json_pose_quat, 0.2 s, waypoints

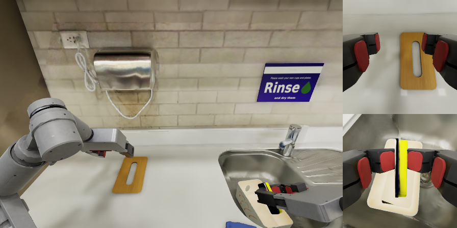R 607 -410 -26, 70 25 -67, 29 -96 -6, 2. L 710 240 113, 64 -1 -77, -6 -100 -4, 106. Base. Camera 124 -1 596, 90 -1 -44, -2 -100 -1
{"right": {"position": [0.607, -0.410, -0.026], "rotation": [0.085, -0.906, -0.124, -0.397], "gripper": 0.002}, "left": {"position": [0.710, 0.240, 0.113], "rotation": [0.008, -0.940, 0.035, -0.340], "gripper": 0.106}, "base": [0.000, 0.000, 0.000]}

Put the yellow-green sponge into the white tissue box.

{"right": {"position": [0.602, -0.408, -0.028], "rotation": [0.081, -0.900, -0.155, -0.399], "gripper": 0.000}, "left": {"position": [0.710, 0.239, 0.113], "rotation": [0.006, -0.940, 0.036, -0.339]}, "base": [0.000, 0.000, 0.001]}
